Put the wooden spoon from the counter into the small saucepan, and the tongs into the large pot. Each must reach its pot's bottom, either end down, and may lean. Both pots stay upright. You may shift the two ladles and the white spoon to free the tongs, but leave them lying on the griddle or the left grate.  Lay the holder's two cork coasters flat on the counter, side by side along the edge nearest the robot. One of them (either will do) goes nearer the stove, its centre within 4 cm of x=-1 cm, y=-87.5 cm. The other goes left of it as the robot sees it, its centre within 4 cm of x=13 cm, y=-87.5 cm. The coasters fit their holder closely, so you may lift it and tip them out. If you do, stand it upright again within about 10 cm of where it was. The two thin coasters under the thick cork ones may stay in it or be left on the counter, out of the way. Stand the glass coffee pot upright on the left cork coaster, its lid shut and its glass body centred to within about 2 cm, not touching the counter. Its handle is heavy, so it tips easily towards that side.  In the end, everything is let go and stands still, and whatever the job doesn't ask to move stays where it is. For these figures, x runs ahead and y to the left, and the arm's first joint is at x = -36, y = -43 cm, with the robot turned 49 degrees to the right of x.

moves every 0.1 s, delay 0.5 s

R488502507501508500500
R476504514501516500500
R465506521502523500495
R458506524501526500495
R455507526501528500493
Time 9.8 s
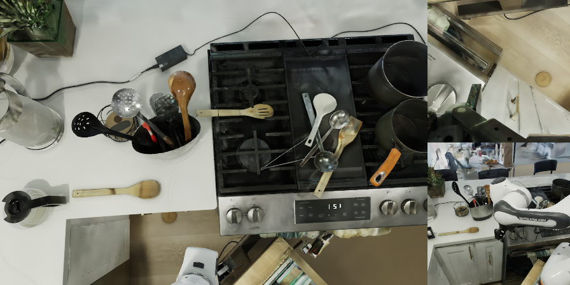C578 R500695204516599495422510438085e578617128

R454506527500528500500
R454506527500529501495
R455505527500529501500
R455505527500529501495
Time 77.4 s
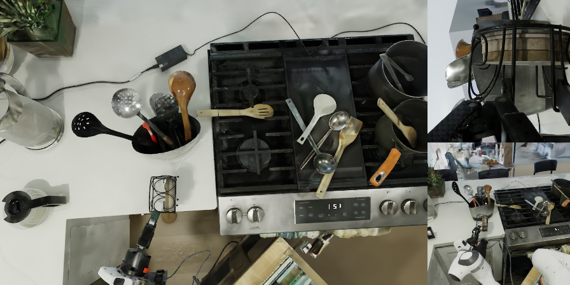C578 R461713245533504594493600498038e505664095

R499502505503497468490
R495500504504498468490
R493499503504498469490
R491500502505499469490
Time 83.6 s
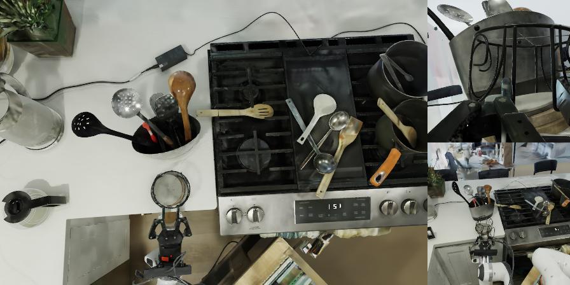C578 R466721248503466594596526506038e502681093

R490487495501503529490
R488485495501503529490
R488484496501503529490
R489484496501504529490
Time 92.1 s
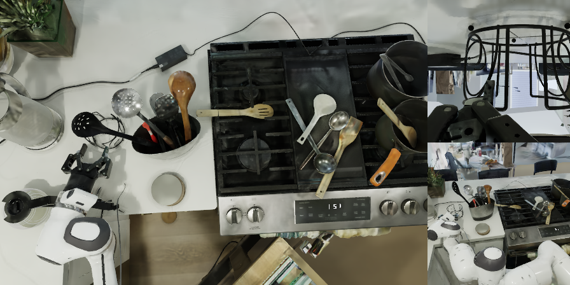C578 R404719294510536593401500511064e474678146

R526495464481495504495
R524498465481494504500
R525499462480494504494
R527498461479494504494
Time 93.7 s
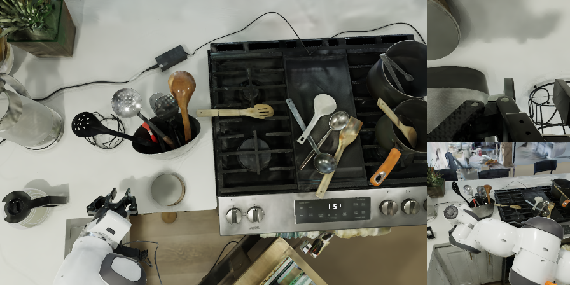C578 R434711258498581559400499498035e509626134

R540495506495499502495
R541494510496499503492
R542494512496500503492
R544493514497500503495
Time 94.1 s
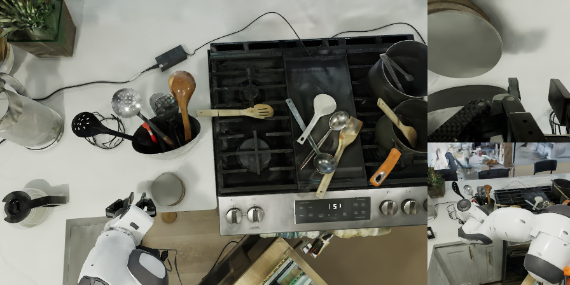C578 R446713255496587550400497496026e519619137

R530491512
R531490512500500502493
R533489513499500502493
R541488514499500502493
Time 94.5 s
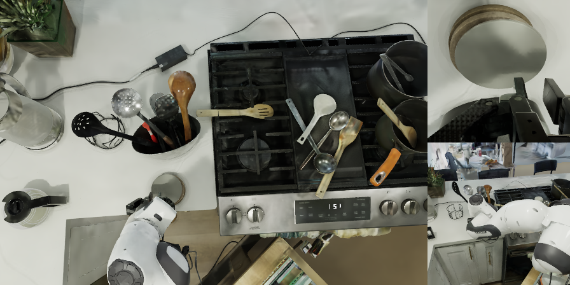C578 R459715256494590542400496495012e527615139

R532487513
R532492513499501501495
R532497512498500501495
R528497511499500501495
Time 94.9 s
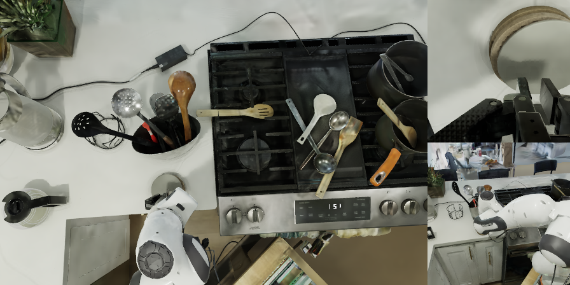C578 R470717258493593537400495493005e531613141

R520503510
R510507509502502501500
R504507508504502502500
R501506510505502502500
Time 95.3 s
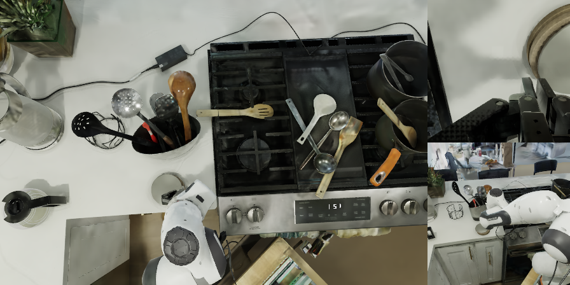C578 R481719261492594533400494492000e534612143

R501504512505502501500
R501501513505502501500
R501498515506503500500
R503496516506503500500
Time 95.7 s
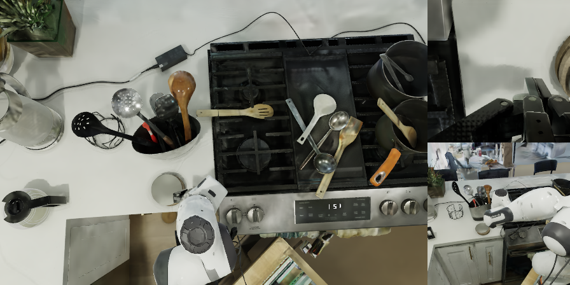C578 R485724261491595529401494492000e535611146

R503495516506503500500
R504495516506503500500
R504494516507503499500
R504491516507503499500
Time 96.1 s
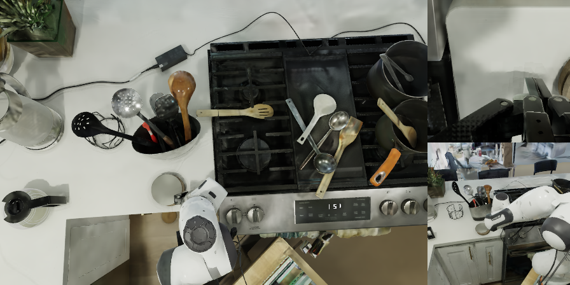C578 R485730260490596528401492491000e536611150

R504489516507504499500
R504486516506504499500
R505485517506504499500
R505485517506504499500
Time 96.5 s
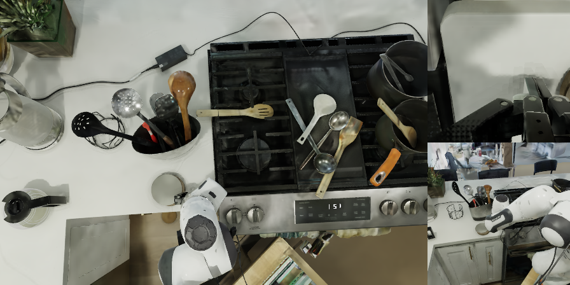C578 R484733259489596528401492491000e536611152

R505485517506504499500
R503486514505503499500
R502488509504502500500
R501492505503501500500
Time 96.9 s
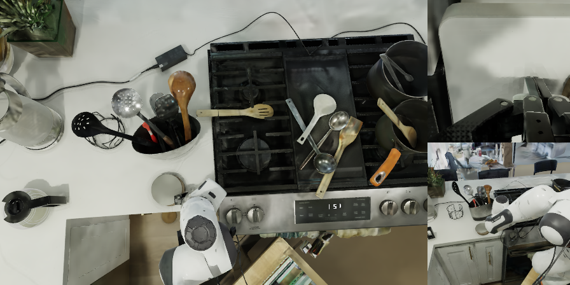C578 R484733259489595528401492490000e535611153

R501495501
hold
hold
R501502498
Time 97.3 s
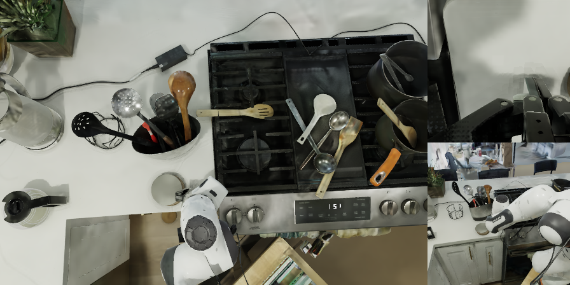C578 R485731263490594532401492493000e535611153

R501503498
R500503498
R500503498
R499502499
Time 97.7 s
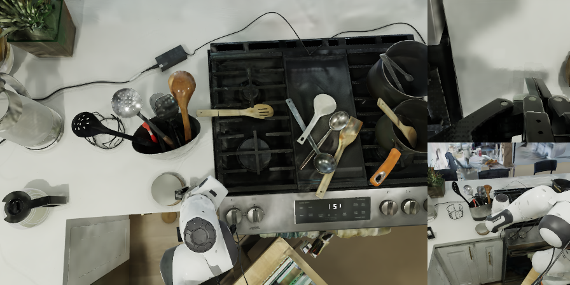C578 R485729264491594534401493493000e535611152

R499501499
hold
hold
Re488504493
Re476508485
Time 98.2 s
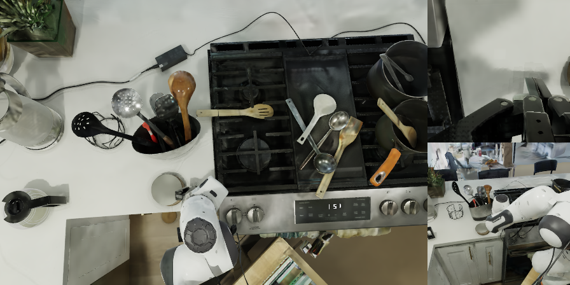C578 R486730264491594533401493493000e534611151

Re465513477
R502496503e460517472
R502495502
R501496501
R499498500
R498500500
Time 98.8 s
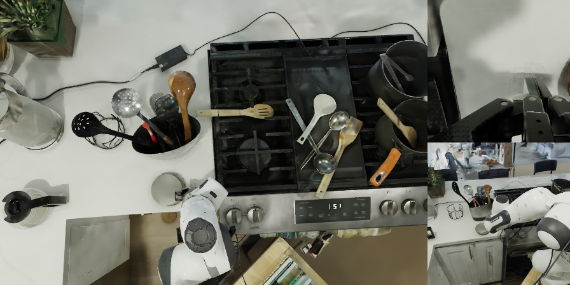C578 R485731263489594533401491494000e531612149

R497502500
R498502500
R498502500
R498501500
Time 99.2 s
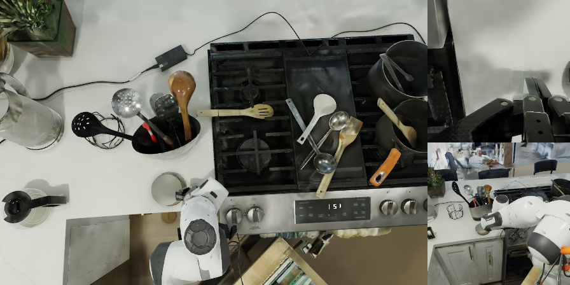C578 R486729264492593535400494493000e524615144

R497501500
R497501500
R498501500
hold
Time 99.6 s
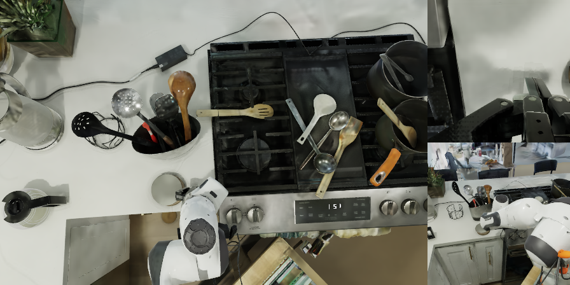C578 R486729264491594534400493493000e522616143

hold
hold
hold
hold
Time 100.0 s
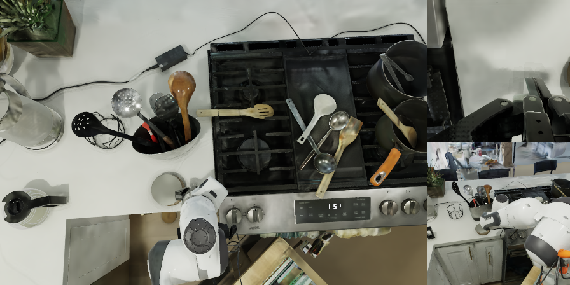C578 R485730263491594534401493493000e522616143

hold
R499502500
R498505500
R498505500
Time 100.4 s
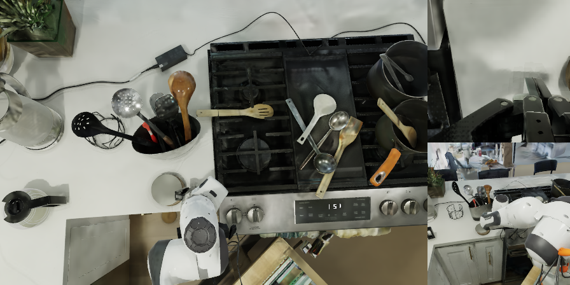C578 R485730263490594533401492493000e523616144

R498506500501501500500
R497507501
R497506501
R497507501
R497508500
R498506500
R497507500
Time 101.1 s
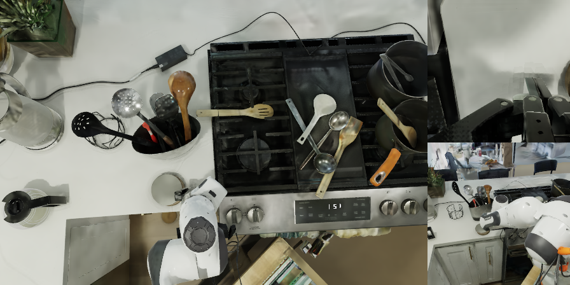C578 R485731263490594532401493492000e522616145

R497508500501503500500
R498507500501503500500
R499505500
R500505499
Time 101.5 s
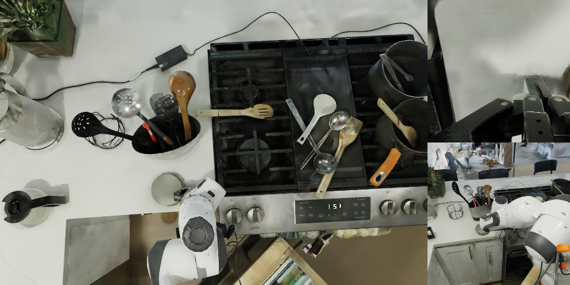C578 R484733263490594532401492492000e522616146

R500500500500500500500
hold
hold
hold
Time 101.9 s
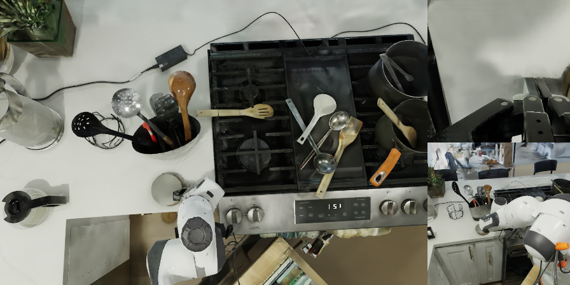C578 R483734263490594533401492493000e522616147

R496498499
R493496498500500499500
R493496498
R494496498
R496497497
R497498496
R491498496
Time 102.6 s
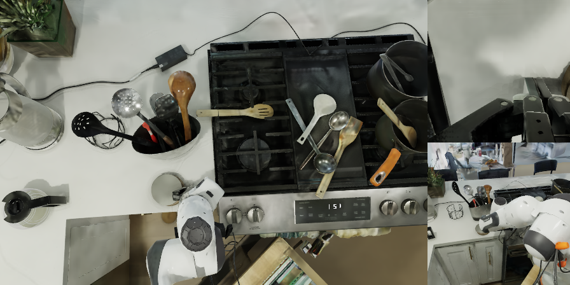C578 R483734263490594533401492492000e522616147

R485498496
R480498497
R479499499
R480499500
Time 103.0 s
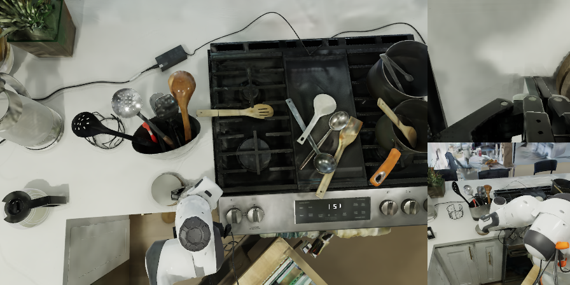C578 R481733264490594533401492493000e522616147

R481500501
R488500502
R495500503
R502495504
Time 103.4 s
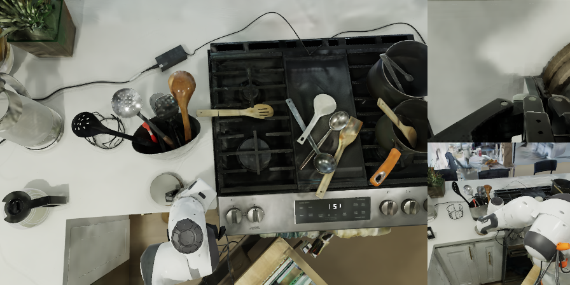C578 R477733262489594533401492492000e521616147

R506491504
R495491503
R484492502
R474494500
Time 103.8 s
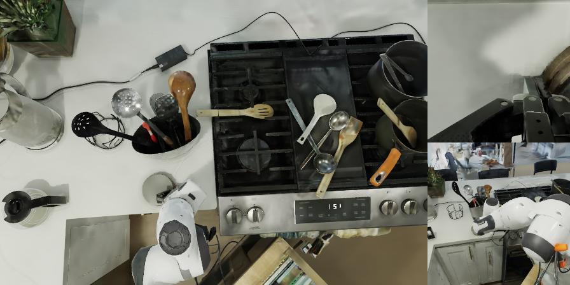C578 R470733261489594533401491492000e520617147

R469496500
R468497501
R471498503501501498500
R479498504501501498500
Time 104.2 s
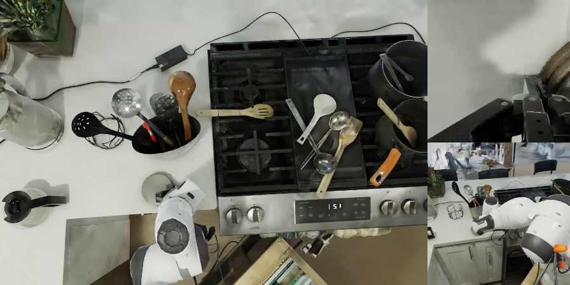C578 R469732261489594532401491492000e519617147

R483498505501501498500
R486498505501501498500
R487499505
R488499505
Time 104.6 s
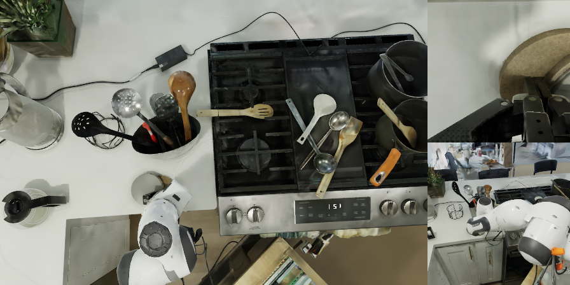C578 R458731260489594532401491492000e516618147

R490499505
R493499505
R496499506
R498500506
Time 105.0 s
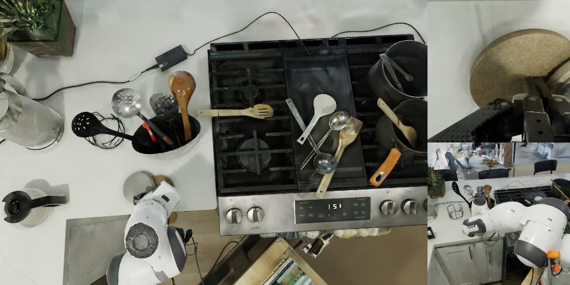C578 R453731259489594532401491492000e513620147

R500502506
R501505505
R501506505
R500506505
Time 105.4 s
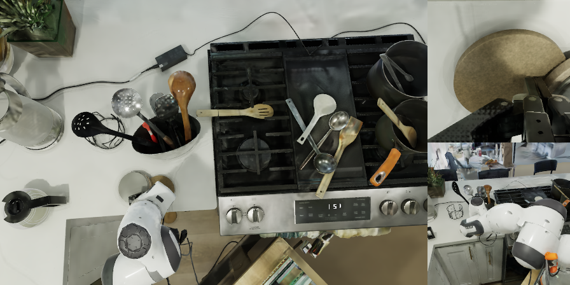C578 R450731259489594532401491492000e512621147

R500504505
R500504505
R501504505
R501504504
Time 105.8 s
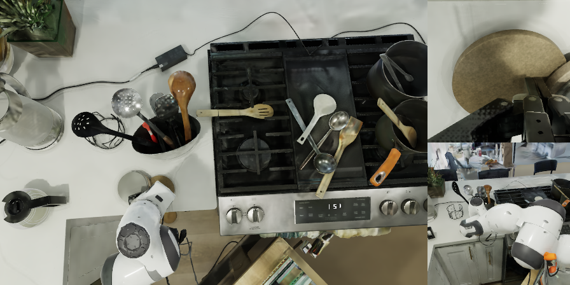C578 R450732259490594532401492492000e511621147

R501504504
R501504504
R501504504
R501504503
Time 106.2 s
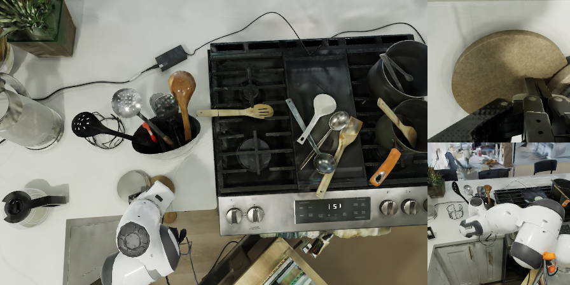C578 R450732260490594532401492492000e511622147

R502504503
R502504503
R503499505
R504495507501499499500
R502495513501496499500
R501496518501494499500
R499496521501492499500
R497497520501492500500
R496496517501492500500
R495496513500492501500
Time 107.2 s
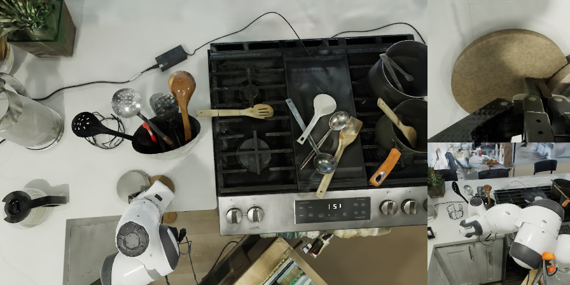C578 R450732260490594532401492492000e510622148

R495497509500494501500
R496497506500495502500
R496499503500496502500
R497501502500497502500
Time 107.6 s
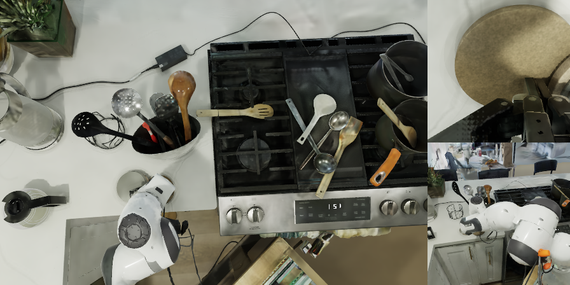C578 R451732266490594533401494487000e509622151

R497502502500497501500
R497504501500497501500
R498504501500497501500
R499504500500497501500
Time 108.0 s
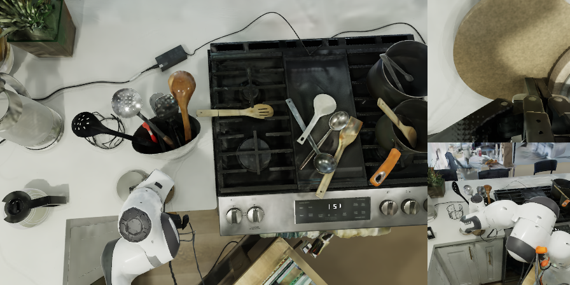C578 R450732267489594532401494484000e509622153

R499504500
R499504500
R499504499
R499504499
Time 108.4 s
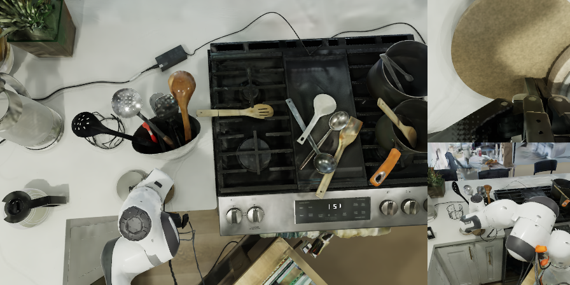C578 R450732268489594532402494484000e508622153

R500504499
R500504499
R497504499501496500500
R494504498501494500500
R492504497501494499514
R490504496500495498511
R490505496500496498518
R491506497500497497510
R491506497500498497519
R493507498500499497511
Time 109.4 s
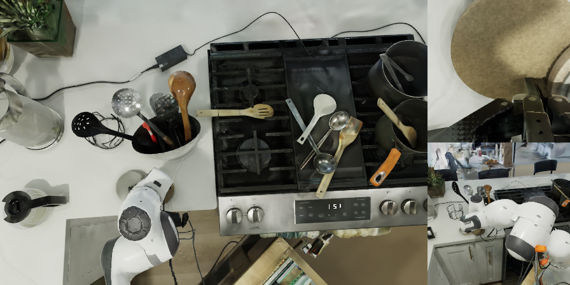C578 R449732268488594533402494481003e508623154

R492508498500499497520
R494508499499500497512
R493509499499500497521
R493510499499501498513
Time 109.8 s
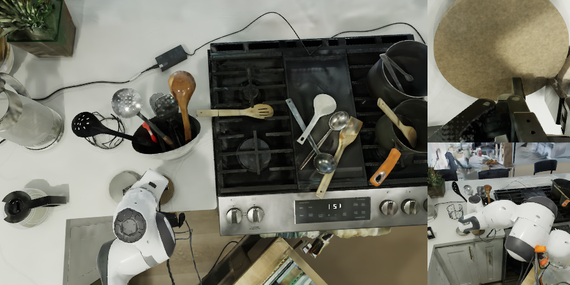C578 R445732267488594533402495479022e507623154

R495509499499501498521
R498508499499501498514
R500507499499501498510
R500506499499501499505
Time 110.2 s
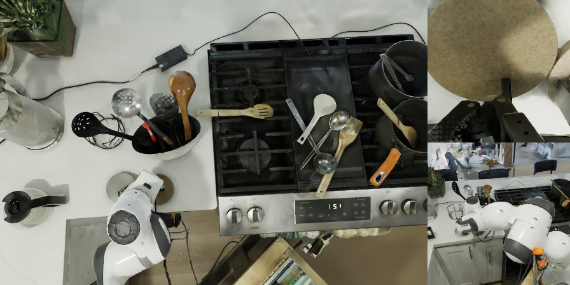C578 R443732267489594533403496477043e506624153

R501505500
R501505500
R501505500
R501505500
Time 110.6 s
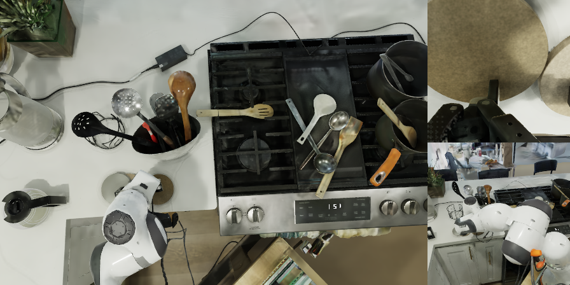C578 R441733266490594533403497477063e504625153

R501505500
R501505500
R501505500
R501499502499501502500
R502493504498501505500
R495492502498501505481
R488490499498501505481
R481491496498500504460
R478493494498500504469
R479494495498500503478
